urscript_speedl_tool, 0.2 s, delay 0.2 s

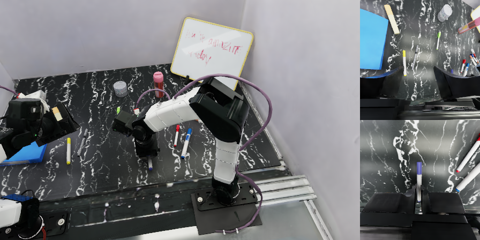R -114 736 483, -6 92 40, 98 -2 19, 11. L -398 631 516, 1 61 80, 91 -33 24, 88. Camera 765, 0 75 67, 100 0 0

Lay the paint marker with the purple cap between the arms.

speedl(in_tool([-0.013, 0.004, 0.029, -0.02, -0.02, 0.02]), a=5) # right
rq_move(255) # right
speedl(in_tool([0.000, 0.000, 0.000, 0.00, 0.00, 0.00]), a=5) # left
rq_move(0) # left
